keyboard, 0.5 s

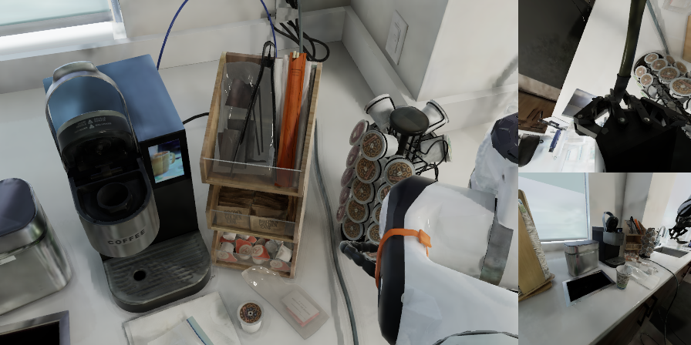R 359 683 454, 27 92 27, -74 2 67, 26. Camera 940, 1 76 65, 100 -1 0

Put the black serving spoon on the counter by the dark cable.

> d36 f61 w11 k2 e4 j2 x25
